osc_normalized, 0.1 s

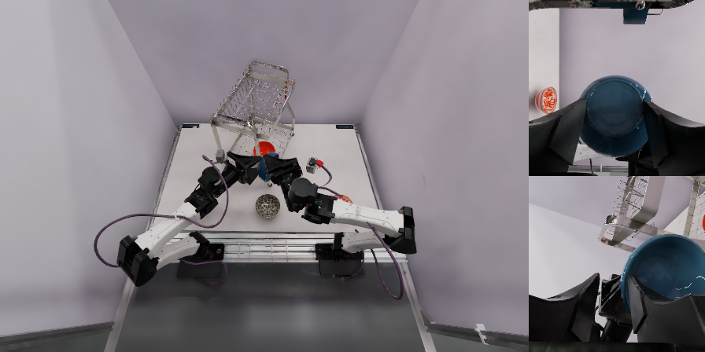R 227 0 401, 97 25 4, 12 -32 -94, 35. L 255 46 333, 74 -67 -1, 3 1 100, 70. Camera -191 9 982, 52 1 -86, 0 -100 -2

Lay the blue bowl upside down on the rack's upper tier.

[-0.043, -0.091, -0.002, 0.000, 0.000, 0.000, 0.16, 0.013, 0.046, 0.016, 0.036, -0.020, -0.001, -0.40]
